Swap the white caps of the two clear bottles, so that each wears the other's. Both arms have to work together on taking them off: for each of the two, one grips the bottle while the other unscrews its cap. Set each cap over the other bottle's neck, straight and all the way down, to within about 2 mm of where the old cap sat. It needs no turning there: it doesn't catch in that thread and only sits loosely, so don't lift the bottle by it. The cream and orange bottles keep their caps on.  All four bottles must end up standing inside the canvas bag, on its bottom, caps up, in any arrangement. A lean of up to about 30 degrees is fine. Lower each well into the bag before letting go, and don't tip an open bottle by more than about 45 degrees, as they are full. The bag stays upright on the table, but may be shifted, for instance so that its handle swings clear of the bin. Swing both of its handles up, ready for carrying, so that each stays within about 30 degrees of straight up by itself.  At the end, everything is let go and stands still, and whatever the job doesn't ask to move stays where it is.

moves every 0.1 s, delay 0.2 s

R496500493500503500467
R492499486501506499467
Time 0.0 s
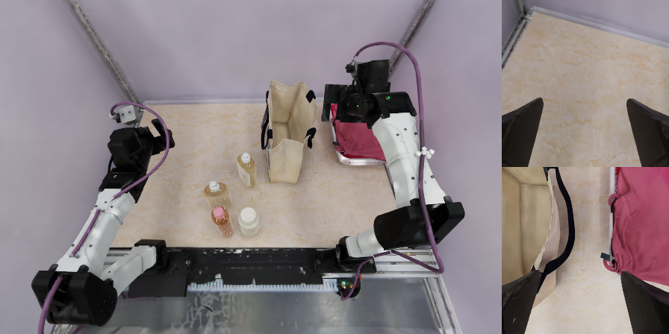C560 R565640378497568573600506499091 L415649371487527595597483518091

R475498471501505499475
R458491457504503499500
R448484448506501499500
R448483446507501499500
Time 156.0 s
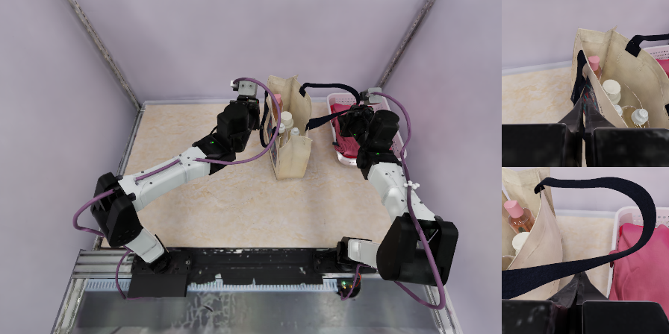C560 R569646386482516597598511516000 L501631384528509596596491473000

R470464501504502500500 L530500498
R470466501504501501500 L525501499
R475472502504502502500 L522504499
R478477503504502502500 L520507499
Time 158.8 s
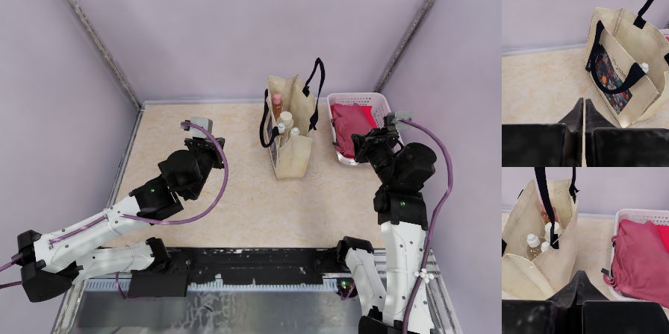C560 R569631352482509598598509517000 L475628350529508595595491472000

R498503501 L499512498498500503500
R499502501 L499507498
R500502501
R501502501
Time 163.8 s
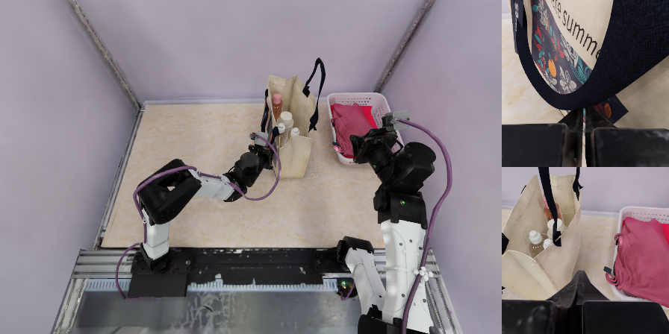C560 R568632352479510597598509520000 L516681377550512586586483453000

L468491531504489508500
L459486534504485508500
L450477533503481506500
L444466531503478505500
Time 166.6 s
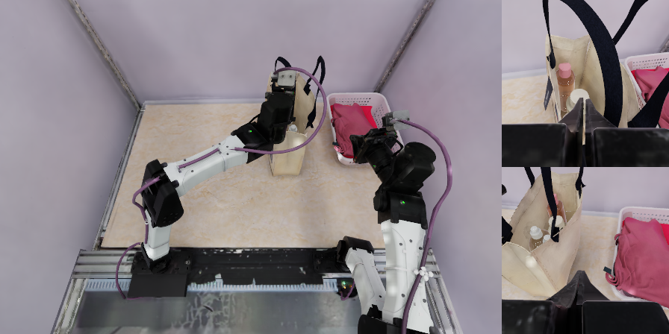C560 R568632352479510597598509520000 L523629389524509597597492477000

L472499478
L461492472501498498500
L452483464502497496500
L447478459503496495500
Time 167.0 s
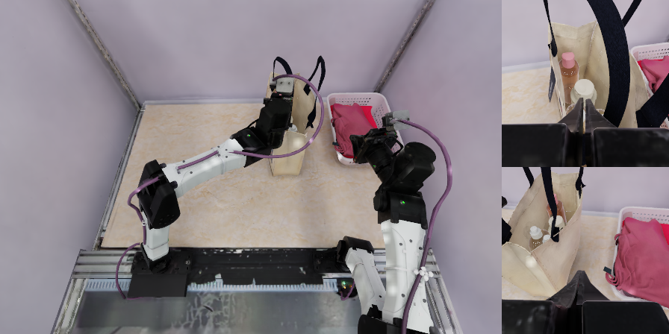C560 R568632352479510597598509520000 L519635386524514596597496477000

L442485452503496497500
L439495447501496499500
L437502445500497500500
L437503445500497500500
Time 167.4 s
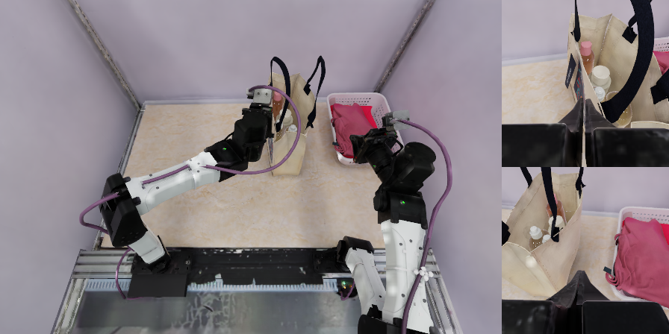C560 R568632352479510597598509520000 L504632374523512597597495478000

L442503449
L448504453500498500500
L462506465500498500500
L472510475
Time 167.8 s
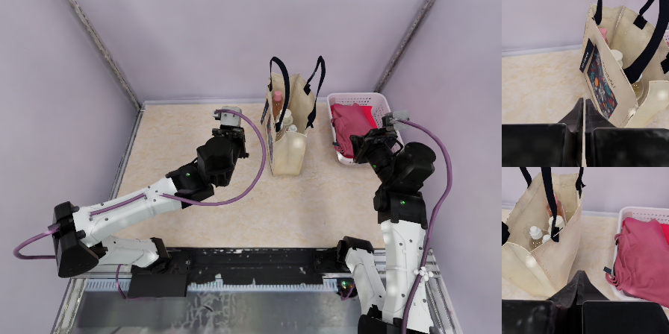C560 R568632352479510597598509520000 L487630357524510597597493477000

L483513487498498503500
L490515493497498504500
L493516497497498504500
L493514497498498503500
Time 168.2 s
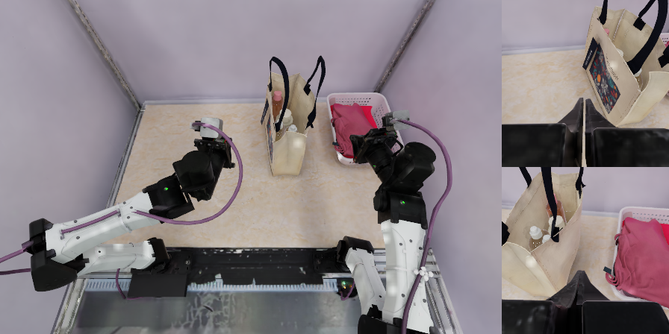C560 R568632352479510597598509520000 L480628350525508597597490476000

L493513497498498503500
L493512497498498503500
L494508498499498502500
L496503498
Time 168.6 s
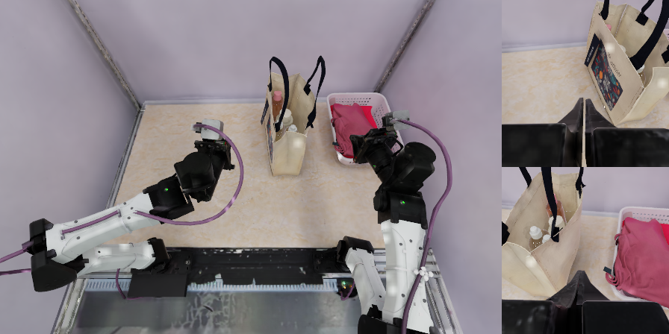C560 R568632352479510597598509520000 L479631350524510597597492477000

L498502499
hold
hold
hold
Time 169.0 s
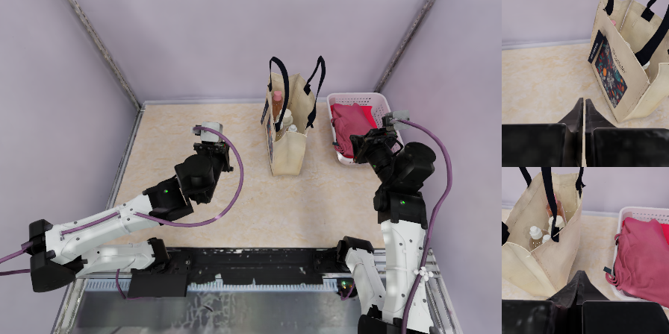C560 R568632352479510597598509520000 L478632349522510597597493478000

hold
R500500500500500500540 L501500500500500500540
R500499500500500500540 L501500500500500500540
R500499500500500500540 L501500500500500500540
R500500500500500500540 L501500500500500500540
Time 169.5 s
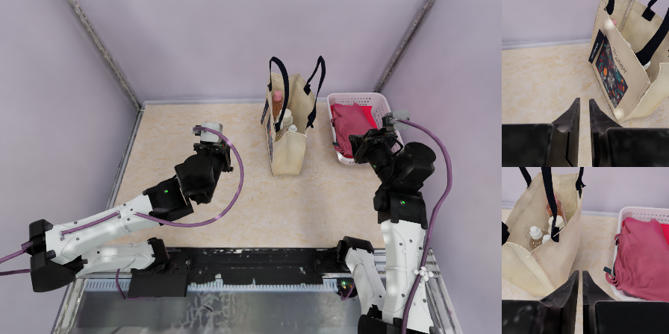C560 R568632352479510597598509520038 L478632349522510597597493478038

R500500500500500500540 L501500500500500500540
R500500500500500500537 L500500500500500500536
R500500500500500500514 L500500500500500500514
R500500500500500500508 L500500500500500500507
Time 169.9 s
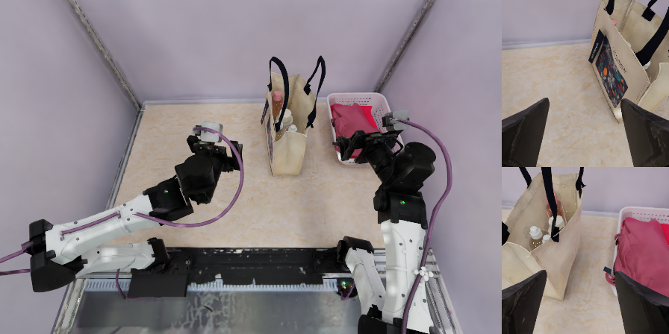C560 R568632352479510597598509520080 L478632349522510597597493478081

hold
hold
hold
hold
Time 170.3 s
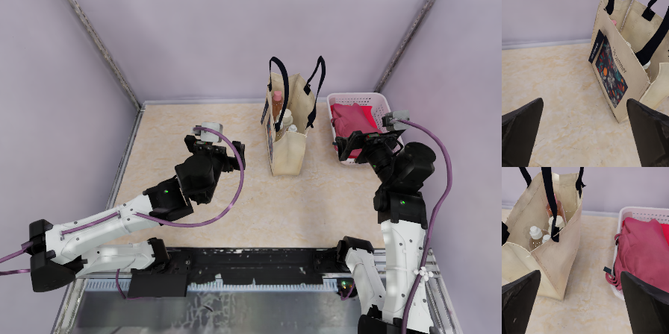C560 R568632352479510597598509520091 L478632349522510597597493478091

hold
hold
hold
hold
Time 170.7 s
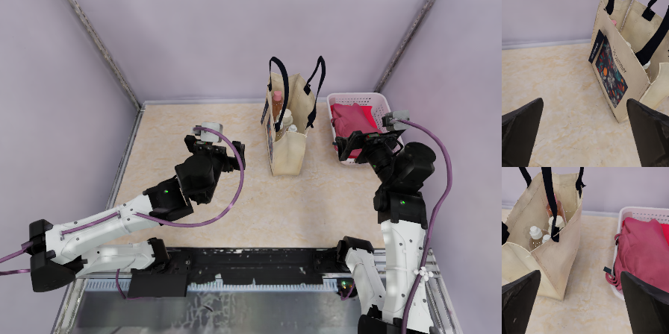C560 R568632352479510597598509520091 L478632349522510597597493478091

hold
hold
hold
hold
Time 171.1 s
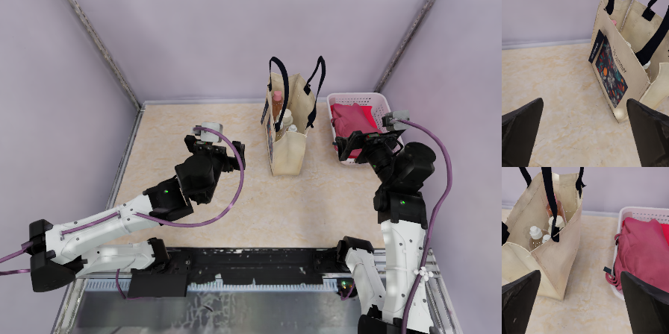C560 R568632352479510597598509520091 L478632349522510597597493478091

hold
hold
hold
hold
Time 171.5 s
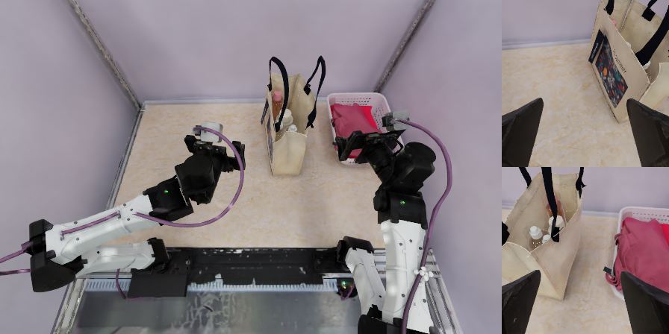C560 R568632352479510597598509520091 L478632349522510597597493478091

done
